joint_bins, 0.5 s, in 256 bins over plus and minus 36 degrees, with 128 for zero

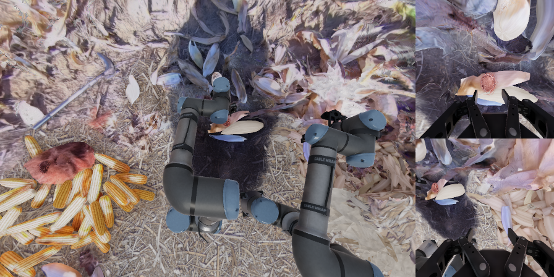R joints -114 -81 -106 -91 97 -15, 311 -458 253, -8 16 -98, -17 -98 -14, 87. L joints -101 -112 -96 -71 78 -25, 515 -82 87, -19 -17 -97, 26 -96 12, 63. Camera 214 93 1144, 17 -6 -98, -8 -100 4

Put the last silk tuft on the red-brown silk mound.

128 128 128 128 128 128 254 127 122 123 138 127 129 185
